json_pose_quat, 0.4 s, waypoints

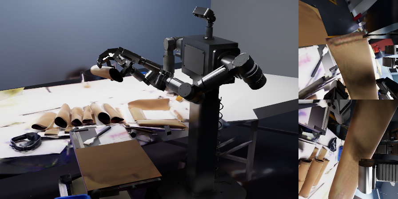R 545 -184 322, 80 13 -59, -59 35 -73, 77, tips -58 -50 145, -85 -144 146, -56 -153 142, -6 -90 64. L 529 -91 364, 53 -9 -84, 85 13 52, 110, tips -61 55 145, -86 177 130, -65 205 125, -11 105 32. Camera 946 1615 822, -32 -88 -34, -94 34 0
{"right": {"position": [0.545, -0.184, 0.322], "rotation": [0.403, -0.532, 0.715, -0.209], "gripper": 0.077, "thumb": [-0.058, -0.050, 0.145], "index": [-0.085, -0.144, 0.146], "middle": [-0.056, -0.153, 0.142], "ring": [-0.006, -0.090, 0.064]}, "left": {"position": [0.529, -0.091, 0.364], "rotation": [0.235, 0.643, 0.713, 0.152], "gripper": 0.110, "thumb": [-0.061, 0.055, 0.145], "index": [-0.086, 0.177, 0.130], "middle": [-0.065, 0.205, 0.125], "ring": [-0.011, 0.105, 0.032]}}

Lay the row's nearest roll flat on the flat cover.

{"right": {"position": [0.533, -0.186, 0.342], "rotation": [0.403, -0.534, 0.715, -0.201], "gripper": 0.025, "thumb": [-0.058, -0.050, 0.146], "index": [-0.085, -0.143, 0.146], "middle": [-0.055, -0.153, 0.142]}, "left": {"rotation": [0.235, 0.642, 0.714, 0.153], "gripper": 0.111, "thumb": [-0.060, 0.055, 0.144], "middle": [-0.066, 0.207, 0.125]}}
